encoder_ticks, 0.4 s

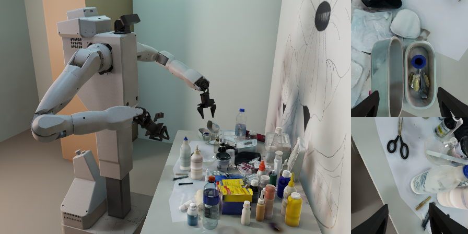R joints 10 -59 19 131 -1 -35 36, 407 -163 178, 43 51 -74, 90 -25 35, 48. L joints 27 74 -49 -106 37 42 33, 510 343 142, 27 -34 -90, -81 -59 -2, 68. Camera 1026 -1645 886, -33 88 -34, 94 35 0
2164,1380,2264,3537,2035,1648,2454,48,2353,2886,1488,840,2470,2522,2423,68

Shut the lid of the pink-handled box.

2164,1380,2264,3537,2035,1648,2454,48,2382,2826,1459,973,2421,2453,2480,82
